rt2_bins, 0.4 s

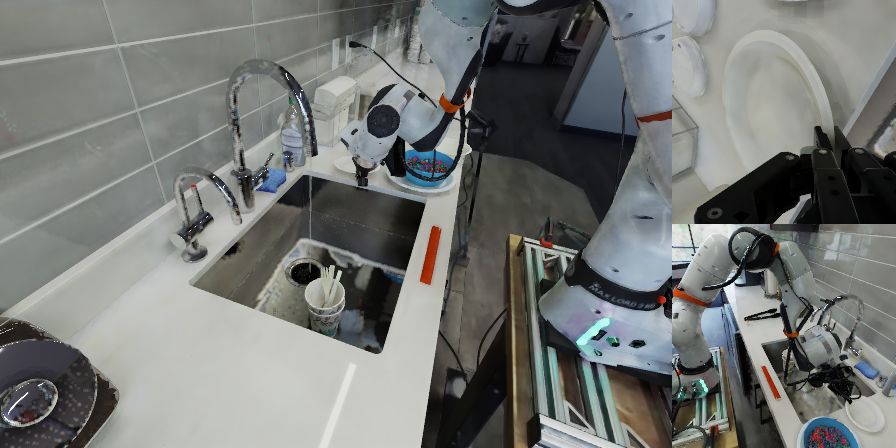R 564 -321 203, 31 -61 -73, -31 66 -69, 7. Camera 302 552 685, 28 -75 -60, -92 -39 6

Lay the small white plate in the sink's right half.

0 128 128 135 128 128 128 255
